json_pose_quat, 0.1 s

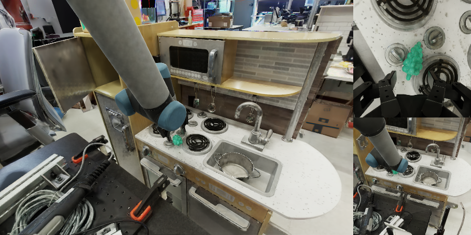R 613 62 129, 18 -7 -98, 92 -33 19, 56. Camera 196 -323 578, 62 57 -54, 65 -76 -5
{"arm": {"position": [0.613, 0.062, 0.129], "rotation": [0.079, 0.814, 0.573, 0.055], "gripper": 0.056}}

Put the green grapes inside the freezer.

{"arm": {"position": [0.614, 0.062, 0.126], "rotation": [0.079, 0.813, 0.574, 0.056], "gripper": 0.057}}
